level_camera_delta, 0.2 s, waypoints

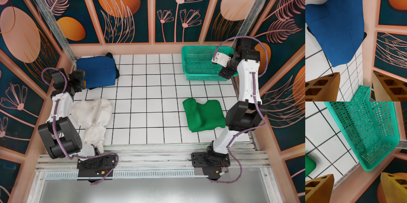R 389 696 598, 7 86 51, 44 -48 75, 65. L -393 748 576, 11 54 83, 7 -84 54, 41. Camera 946, -1 87 49, 100 1 0

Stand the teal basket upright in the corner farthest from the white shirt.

done
